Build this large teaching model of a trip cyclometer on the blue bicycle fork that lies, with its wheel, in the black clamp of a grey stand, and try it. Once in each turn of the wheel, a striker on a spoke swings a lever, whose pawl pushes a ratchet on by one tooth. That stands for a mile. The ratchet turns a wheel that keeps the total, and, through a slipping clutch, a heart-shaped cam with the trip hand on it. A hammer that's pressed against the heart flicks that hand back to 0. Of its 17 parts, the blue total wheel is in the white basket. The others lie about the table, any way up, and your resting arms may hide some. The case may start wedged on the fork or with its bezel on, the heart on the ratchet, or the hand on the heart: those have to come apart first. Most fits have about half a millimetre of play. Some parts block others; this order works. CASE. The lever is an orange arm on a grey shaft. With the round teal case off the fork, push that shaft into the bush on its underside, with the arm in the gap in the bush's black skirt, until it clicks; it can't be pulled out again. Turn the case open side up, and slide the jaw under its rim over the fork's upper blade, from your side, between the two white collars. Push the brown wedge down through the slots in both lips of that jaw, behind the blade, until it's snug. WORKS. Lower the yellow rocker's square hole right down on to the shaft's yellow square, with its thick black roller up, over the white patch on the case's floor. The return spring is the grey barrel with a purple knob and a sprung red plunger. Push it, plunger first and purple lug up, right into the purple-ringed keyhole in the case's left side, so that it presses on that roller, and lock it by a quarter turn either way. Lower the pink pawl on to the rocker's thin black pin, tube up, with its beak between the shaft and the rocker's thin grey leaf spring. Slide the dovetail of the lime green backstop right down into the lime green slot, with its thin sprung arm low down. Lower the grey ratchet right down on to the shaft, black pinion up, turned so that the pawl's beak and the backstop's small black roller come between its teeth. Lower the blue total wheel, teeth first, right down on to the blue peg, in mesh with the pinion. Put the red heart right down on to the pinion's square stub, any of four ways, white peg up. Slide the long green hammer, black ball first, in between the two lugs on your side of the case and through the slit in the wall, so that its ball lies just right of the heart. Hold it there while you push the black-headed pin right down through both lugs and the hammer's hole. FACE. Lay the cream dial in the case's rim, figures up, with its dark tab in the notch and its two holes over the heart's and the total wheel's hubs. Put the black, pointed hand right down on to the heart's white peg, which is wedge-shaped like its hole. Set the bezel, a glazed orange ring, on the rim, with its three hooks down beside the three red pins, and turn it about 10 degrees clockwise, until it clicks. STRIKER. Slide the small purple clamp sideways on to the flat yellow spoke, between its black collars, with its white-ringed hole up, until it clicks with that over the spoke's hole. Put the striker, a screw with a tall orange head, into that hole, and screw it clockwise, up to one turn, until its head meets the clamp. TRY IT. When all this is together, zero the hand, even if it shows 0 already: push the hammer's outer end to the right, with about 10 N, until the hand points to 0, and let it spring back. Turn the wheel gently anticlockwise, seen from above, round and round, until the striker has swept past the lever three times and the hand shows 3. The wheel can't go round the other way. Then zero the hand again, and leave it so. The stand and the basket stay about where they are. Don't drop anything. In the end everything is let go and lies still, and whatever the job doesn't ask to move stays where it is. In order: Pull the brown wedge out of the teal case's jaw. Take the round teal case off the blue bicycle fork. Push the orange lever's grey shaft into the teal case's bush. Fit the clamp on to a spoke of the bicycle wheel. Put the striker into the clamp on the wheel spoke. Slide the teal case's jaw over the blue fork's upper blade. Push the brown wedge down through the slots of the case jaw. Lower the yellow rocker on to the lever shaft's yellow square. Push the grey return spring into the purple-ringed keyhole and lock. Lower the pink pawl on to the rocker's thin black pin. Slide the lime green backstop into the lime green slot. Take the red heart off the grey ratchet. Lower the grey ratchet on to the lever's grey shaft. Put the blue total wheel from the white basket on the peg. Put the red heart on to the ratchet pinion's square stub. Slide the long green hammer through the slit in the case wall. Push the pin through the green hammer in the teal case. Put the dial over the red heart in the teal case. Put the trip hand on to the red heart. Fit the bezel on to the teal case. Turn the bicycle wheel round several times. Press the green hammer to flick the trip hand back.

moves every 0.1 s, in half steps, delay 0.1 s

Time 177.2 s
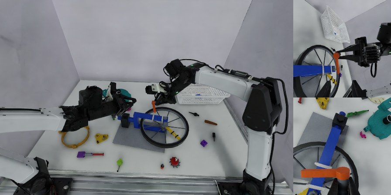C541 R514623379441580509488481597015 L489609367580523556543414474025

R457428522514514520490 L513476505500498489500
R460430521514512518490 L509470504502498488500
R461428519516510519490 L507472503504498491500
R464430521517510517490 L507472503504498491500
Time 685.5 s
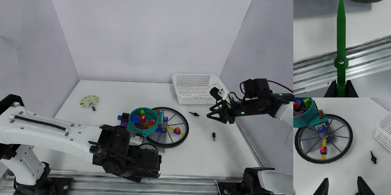C541 R572617359440567543558500581044 L490632306511595530595499469009

L504498501
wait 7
L504500501
L505500504
L505500504
L503500503
hold
hold
L503500503502502501492
L503500503
L502502505
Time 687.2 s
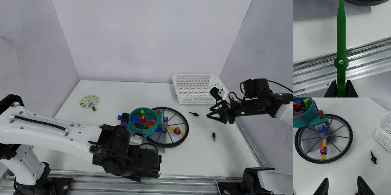C541 R572617359440567543558500582044 L490632306511594531595499469009

L500502506
L501504509
L503504514
L504504517
L506502519
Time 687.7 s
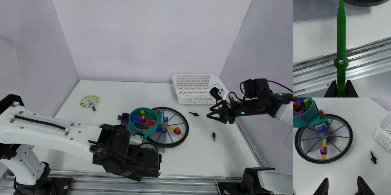C541 R572617359440567543558500582044 L490631307511594531595499469009

L507502520
L507504520
L510504523
L512504526
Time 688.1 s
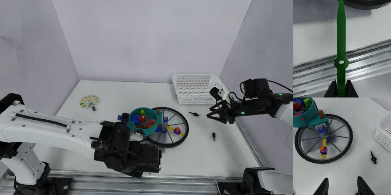C541 R572617359440567543558500582044 L490631309511594531595499469009

L514504526
L515504527
L515506523
L515506523
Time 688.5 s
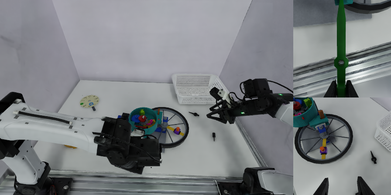C541 R572617359440567543558500582044 L490631311510595530595500469009

L516506525
L518504522
L516504515
L515506510
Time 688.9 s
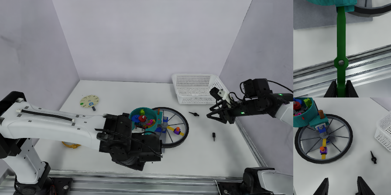C541 R572617359440567543558500582044 L491631314510595530595500469009

L514506508
L514506508
L514506508
L512504507
L508502507
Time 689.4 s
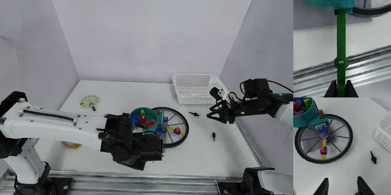C541 R572617359440567543558500582044 L492631314510595530595500468009

L502502505
hold
hold
hold
